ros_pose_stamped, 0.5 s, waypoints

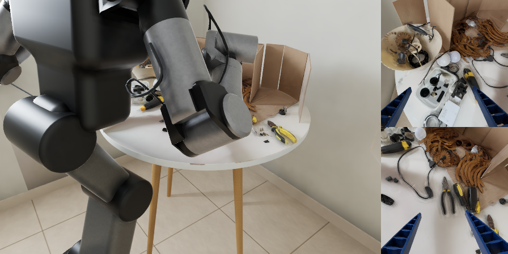R 325 -166 155, 53 45 -72, 80 -55 24, 76. L 332 312 193, 77 -23 -59, -26 -97 3, 101. Camera -418 -636 525, 69 54 -49, 62 -79 0
right_pose: {position: {x: 0.3249, y: -0.1660, z: 0.1550}, orientation: {x: -0.800, y: -0.468, z: -0.369, w: 0.064}}
right_gripper: {position: 0.0756}
left_pose: {position: {x: 0.3323, y: 0.3120, z: 0.1925}, orientation: {x: 0.886, y: -0.110, z: 0.444, w: 0.074}}
left_gripper: {position: 0.1010}

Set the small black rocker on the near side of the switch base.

right_pose: {position: {x: 0.3203, y: -0.1274, z: 0.1411}, orientation: {x: -0.752, y: -0.568, z: -0.329, w: 0.057}}
right_gripper: {position: 0.0700}
